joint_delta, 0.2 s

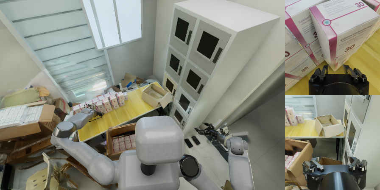R joints -132 51 110 122 49 -33 -53, 300 -445 264, 74 32 -60, 40 -92 0, 88. L joints -38 -36 111 -69 -103 18 11, 633 426 23, 51 -16 -85, -30 -95 -1, 41. Camera -119 21 1212, 63 -3 -77, -8 -100 -2

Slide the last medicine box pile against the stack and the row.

L504487492495486504485499
